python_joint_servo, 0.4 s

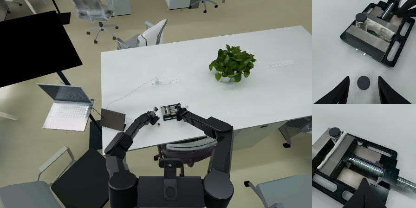R joints -69 23 108 -57 -88 -1 7, 626 -101 39, 62 46 -64, 59 -80 0, 0. L joints 44 -19 -52 60 42 -17 -34, 588 61 37, 51 -54 -67, -72 -69 0, 44. Camera -82 46 1257, 55 1 -84, 0 -100 -1
right.servo_j([-1.200, 0.408, 1.886, -1.002, -1.532, -0.023, 0.122])
right.gripper.move(0.000)
left.servo_j([0.763, -0.336, -0.902, 1.054, 0.736, -0.301, -0.600])
left.gripper.move(0.044)

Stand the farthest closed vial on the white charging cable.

right.servo_j([-1.174, 0.409, 1.904, -1.009, -1.535, -0.026, 0.139])
left.servo_j([0.787, -0.354, -0.863, 1.136, 0.775, -0.288, -0.705])
left.gripper.move(0.045)
